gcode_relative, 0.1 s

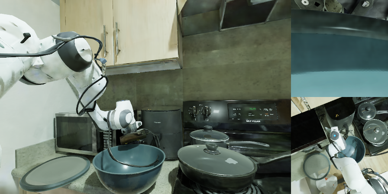R 736 75 21, 21 -11 -97, 52 -83 21, 54. Camera 0 -291 359, 93 38 2, 38 -93 -3

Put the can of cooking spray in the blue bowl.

G91 G1 X-0.2 Y0.1 Z1.8 A0.0 B0.0 C0.0 S14.4
